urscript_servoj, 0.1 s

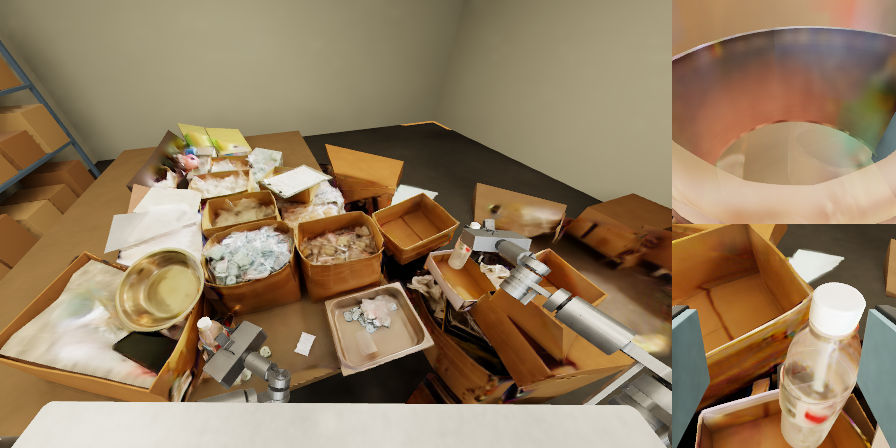R joints 132 -64 41 69 -6 -39 -119, 664 -479 342, 90 -8 -43, -9 -100 0, 54. L joints -92 -102 154 -48 56 110 -134, 371 375 155, 45 84 -31, 88 -47 0, 61. Torso joints 119. Base. Camera 72 -1 880, 76 1 -65, 1 -100 -1
servoj([2.3087, -1.1092, 0.7163, 1.2112, -0.1063, -0.6867, -2.0748]) # right
rq_move(87) # right
servoj([-1.6092, -1.7768, 2.6859, -0.8370, 0.9858, 1.9259, -2.3348]) # left
rq_move(65) # left
set_torso([0.119])
set_base([0.000, 0.000, 0.0000])

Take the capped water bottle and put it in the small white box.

servoj([2.2536, -1.0408, 0.7018, 1.4424, -0.0482, -0.7859, -2.1178]) # right
rq_move(88) # right
servoj([-1.5793, -1.7530, 2.7198, -0.9388, 1.1253, 1.8541, -2.1925]) # left
rq_move(191) # left
set_base([0.000, 0.000, -0.0005])
